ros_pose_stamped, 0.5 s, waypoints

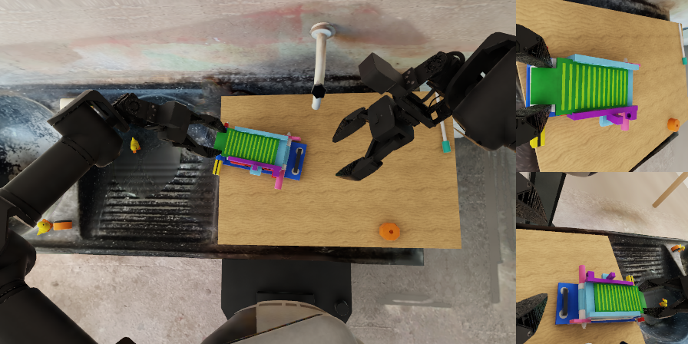R 387 -106 229, -35 62 -70, 89 -2 -46, 86. L 456 162 93, -15 -69 -71, -98 21 0, 46. Camera 281 -5 890, 12 9 -99, 1 -100 -9
right_pose: {position: {x: 0.3872, y: -0.1059, z: 0.2288}, orientation: {x: -0.711, y: -0.588, z: -0.065, w: 0.381}}
right_gripper: {position: 0.0864}
left_pose: {position: {x: 0.4561, y: 0.1618, z: 0.0927}, orientation: {x: 0.579, y: -0.720, z: 0.242, w: 0.297}}
left_gripper: {position: 0.0458}

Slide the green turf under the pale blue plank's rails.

right_pose: {position: {x: 0.3873, y: -0.1058, z: 0.2286}, orientation: {x: -0.711, y: -0.588, z: -0.066, w: 0.381}}
right_gripper: {position: 0.0873}
left_pose: {position: {x: 0.4544, y: 0.1533, z: 0.0935}, orientation: {x: 0.578, y: -0.720, z: 0.241, w: 0.298}}
left_gripper: {position: 0.0001}
